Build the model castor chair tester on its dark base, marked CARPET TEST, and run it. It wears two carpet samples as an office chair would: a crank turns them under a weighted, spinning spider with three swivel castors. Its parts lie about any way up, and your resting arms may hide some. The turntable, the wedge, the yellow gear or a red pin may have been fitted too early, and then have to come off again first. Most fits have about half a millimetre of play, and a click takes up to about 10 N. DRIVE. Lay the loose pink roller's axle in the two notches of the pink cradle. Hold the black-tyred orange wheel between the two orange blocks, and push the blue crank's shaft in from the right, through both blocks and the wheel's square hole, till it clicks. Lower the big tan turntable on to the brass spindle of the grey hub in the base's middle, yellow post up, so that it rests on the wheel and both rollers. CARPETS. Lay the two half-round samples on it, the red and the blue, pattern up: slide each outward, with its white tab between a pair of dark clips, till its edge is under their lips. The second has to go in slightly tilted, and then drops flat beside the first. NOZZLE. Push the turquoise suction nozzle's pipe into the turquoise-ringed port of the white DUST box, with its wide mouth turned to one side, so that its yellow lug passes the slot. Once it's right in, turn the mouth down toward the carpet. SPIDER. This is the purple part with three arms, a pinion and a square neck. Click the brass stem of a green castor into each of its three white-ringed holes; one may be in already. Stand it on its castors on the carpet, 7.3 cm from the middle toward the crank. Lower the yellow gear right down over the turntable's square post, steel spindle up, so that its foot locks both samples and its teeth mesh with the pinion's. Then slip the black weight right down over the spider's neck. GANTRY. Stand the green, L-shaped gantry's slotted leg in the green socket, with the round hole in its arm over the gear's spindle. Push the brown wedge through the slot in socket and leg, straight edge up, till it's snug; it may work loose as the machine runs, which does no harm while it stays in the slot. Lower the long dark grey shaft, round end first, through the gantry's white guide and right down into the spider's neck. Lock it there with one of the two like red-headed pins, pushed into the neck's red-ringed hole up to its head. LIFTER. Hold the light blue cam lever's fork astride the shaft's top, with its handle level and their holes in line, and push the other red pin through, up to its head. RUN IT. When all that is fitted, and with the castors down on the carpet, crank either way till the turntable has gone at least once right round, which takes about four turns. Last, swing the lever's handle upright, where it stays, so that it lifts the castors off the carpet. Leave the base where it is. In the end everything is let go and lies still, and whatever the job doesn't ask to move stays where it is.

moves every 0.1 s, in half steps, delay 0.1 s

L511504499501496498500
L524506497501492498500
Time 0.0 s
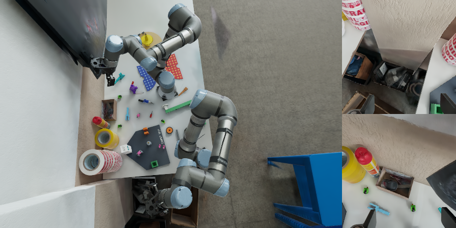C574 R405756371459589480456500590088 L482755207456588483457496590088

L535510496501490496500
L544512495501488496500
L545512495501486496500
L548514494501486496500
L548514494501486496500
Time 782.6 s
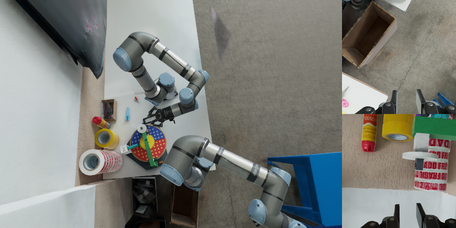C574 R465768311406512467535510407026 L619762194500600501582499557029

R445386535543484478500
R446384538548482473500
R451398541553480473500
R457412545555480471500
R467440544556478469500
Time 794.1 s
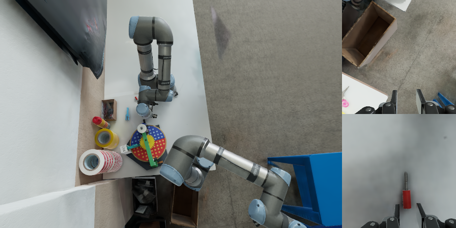C574 R464848341504599513597499476026 L619762194500600501582499557029

R502518501
R502516501
R502514501
R502514501
R502512501
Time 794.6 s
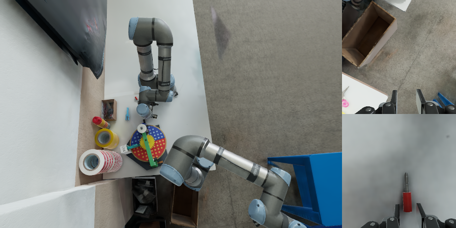C574 R464851341504599513597499476026 L619762194500600501582499557029

R502512501
R502510501
R502508501
R500508500
R500508500
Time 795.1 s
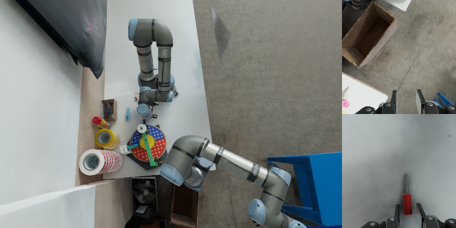C574 R464853341504599513597499476026 L619762194500600501582499557029

R500508500
R500508500
R501508503
R501508503
R501508503
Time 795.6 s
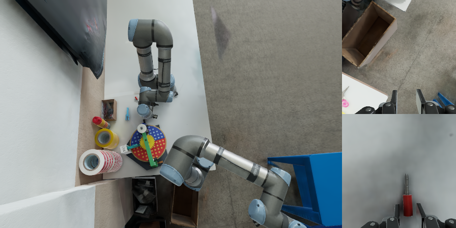C574 R464854342504599513597499476026 L619762194500600501582499557029

R500508500
R500506500
R500504500
hold
R500502500502500501474
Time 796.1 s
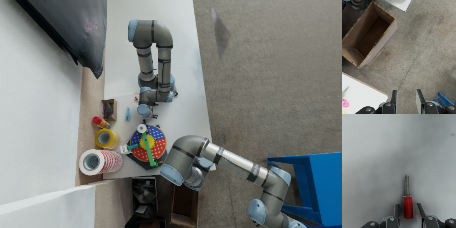C574 R464855342504599513597499476026 L619762194500600501582499557029

R500500500502500501474
R501500498502500501474
hold
R501498498500500500481
R501498498500500500488
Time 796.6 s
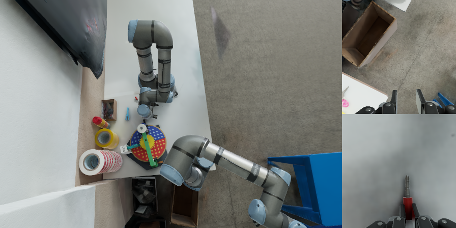C574 R464855342504599514597500476013 L619762194500600501582499557029

R500500500500500500488
R500500500500500500488
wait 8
R500472500
R500444500
R497414501502506501490
R497392503503510503490
R489366507509524505490
R484346510515534507490
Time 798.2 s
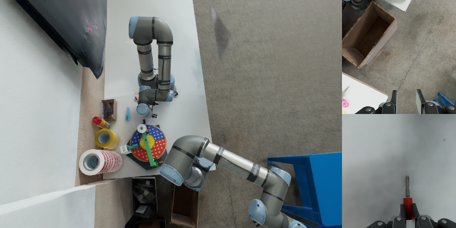C574 R464848342504599514597500476013 L619762194500600501582499557029

R476332509520544508490
R470326509522550509490
R461328503524554510490
R453332496526556510490
R447342483529558509490
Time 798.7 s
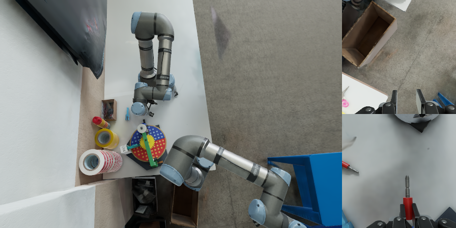C574 R461822343504597523589508454013 L619762194500600501582499557029

R439352473529558509490
R433368458529558509490
R428382444528556511490
R438412445524548510490
R447438448520538508490
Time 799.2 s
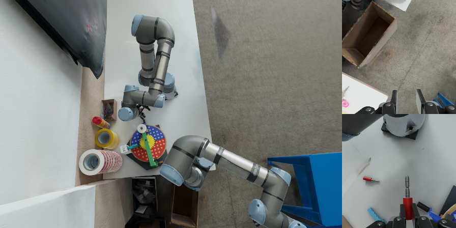C574 R452801338508593536571520432013 L619762194500600501582499557029

R458458453517530507490
R466472456513526506490
R471478457511522506490
R475482461511520506490
R477490459511518506490
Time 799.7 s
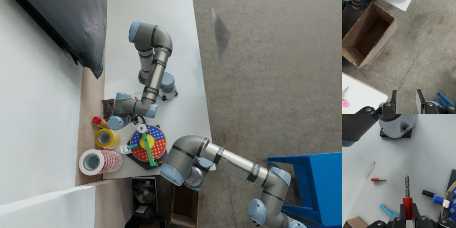C574 R445794331511590542558529424013 L619762194500600501582499557029

R480494458509518505490
R482498457509518505490
R483502455509518505490
R485502455508518507490
R485504453508518507490
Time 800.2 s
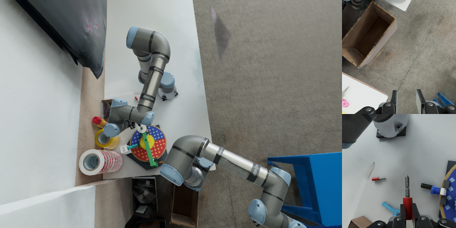C574 R442793324512588545550534420013 L619762194500600501582499557029

R489502463509514505490
R491506462507514504490
R496510461506514506490
R496514459506514506490
R499516456506514506490
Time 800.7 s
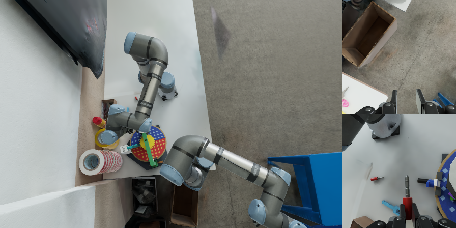C574 R441794318513587548542539418013 L619762194500600501582499557029

R500516454506514506490
R502516453508516507490
R502516453508516509490
R501514463506512506490
R503516463505512506490
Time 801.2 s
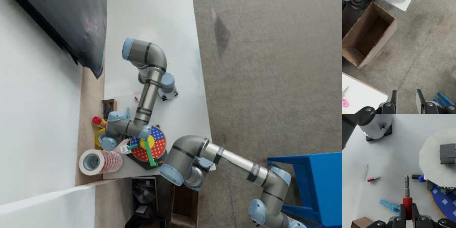C574 R440797312514586550534543417013 L619762194500600501582499557029

R505520464505510506490
R507522464505510506490
R509522463504510508490
R509522465504510508490
R510520468505510506490
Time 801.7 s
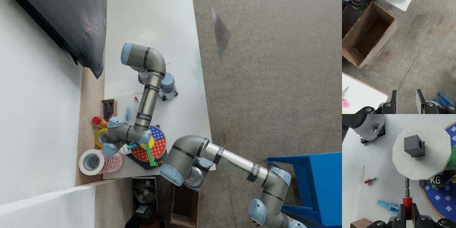C574 R441800306514585551528546416013 L619762194500600501582499557029

R510520469503510505490
R509518471503508505490
R508516475503508505490
R505514477503506503490
R505514483501506503490
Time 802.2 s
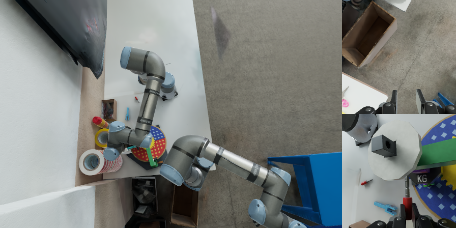C574 R442802302514584552523548416013 L619762194500600501582499557029

R504516487
R503516490
R502516492
R503516497
R503516497
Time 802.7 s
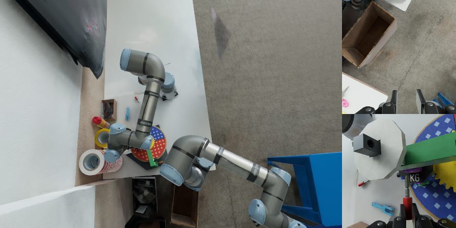C574 R442804300514584552521549415013 L619762194500600501582499557029

R503514497
R503512499
R503512499
R503510499
R503510499502502501490
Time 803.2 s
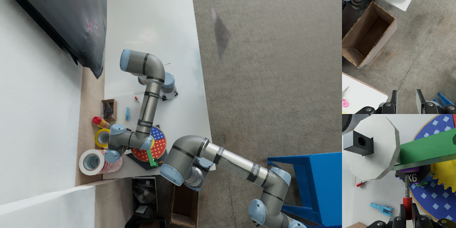C574 R443806300514584552521549415013 L619762194500600501582499557029

R503510499
R503510499
R503510499
R503510499
R503510499
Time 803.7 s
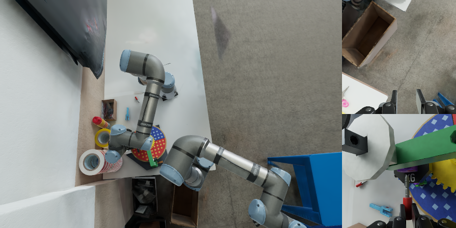C574 R443808300514584552520549415013 L619762194500600501582499557029

R503510499
R503510499
R503508499
R503506499
R503504499
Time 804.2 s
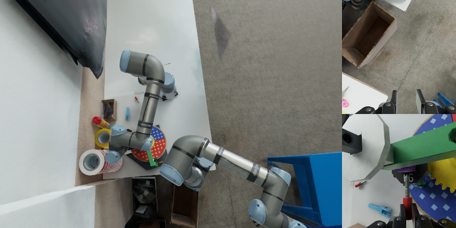C574 R443809299514584552520549415013 L619762194500600501582499557029

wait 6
R504500499502498501490
R511500497502494501490
R513500498
R513500500
R510500501
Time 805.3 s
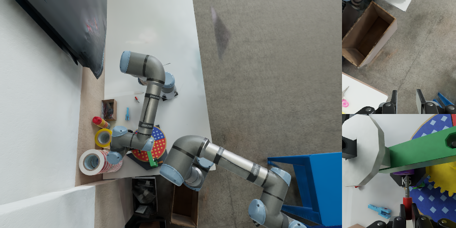C574 R444809299514584553521550416013 L619762194500600501582499557029

R510498503
R508498502
R508496502
R510496503
R510496503
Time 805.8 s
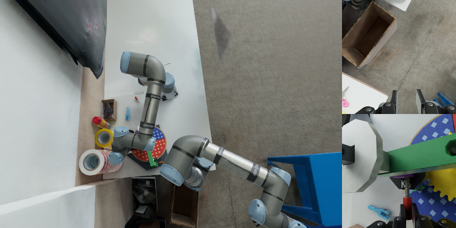C574 R446810299513583554522551417013 L619762194500600501582499557029

R510496503
R510498503
R510498503
R510498503
R510498503
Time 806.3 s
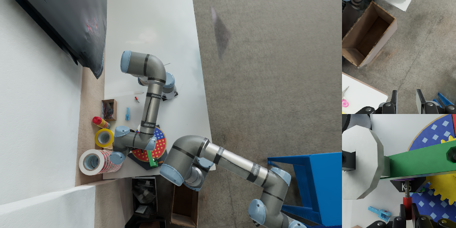C574 R447809300513583554522551417013 L619762194500600501582499557029

R510498503
R510498503
R510498503
R510498503
R510498503
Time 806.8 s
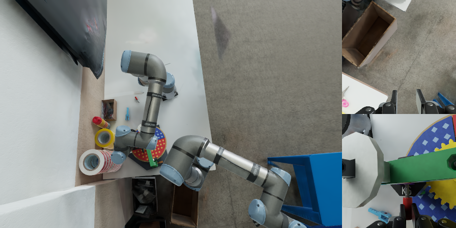C574 R449809300513583554522551417013 L619762194500600501582499557029

R510498503
R510498503
R510498503
R510498503
R510498503
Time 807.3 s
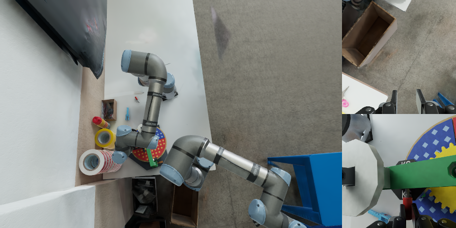C574 R450810300513583554522551417013 L619762194500600501582499557029

R510498503
R508498502
R506498502
R506498502
R506498502
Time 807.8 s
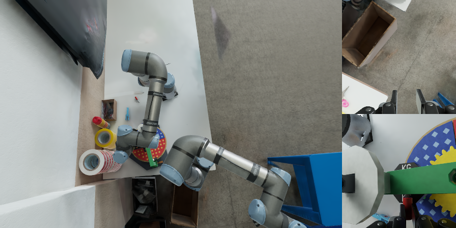C574 R451810301513583554522551417013 L619762194500600501582499557029

R506498502
R508498502
R506498502
R506498502
R506498502
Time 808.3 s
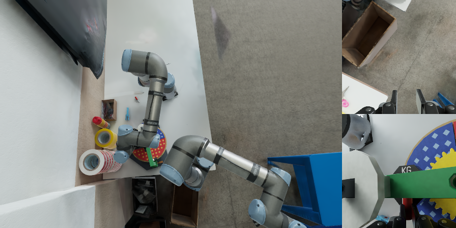C574 R452810301513583554522551416013 L619762194500600501582499557029

R506498502
R506498502
R506498502
R506498502
R506498502
